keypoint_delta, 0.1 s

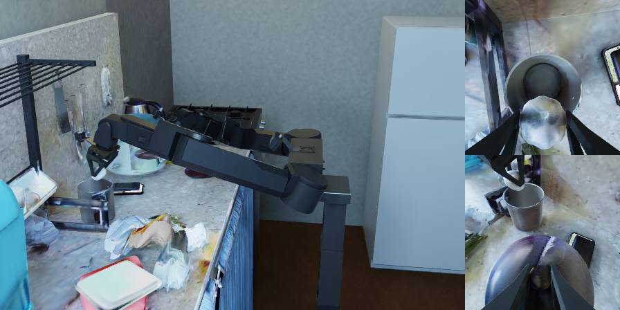R -290 633 1810, -71 52 -47, -56 -1 83, 23. L -439 648 1628, -33 94 9, 27 0 96, 50. Base. Camera 822, 0 34 94, 100 0 0

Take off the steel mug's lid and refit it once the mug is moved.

R500500500487500519513500482 L488507505502505457523505540 B500500501
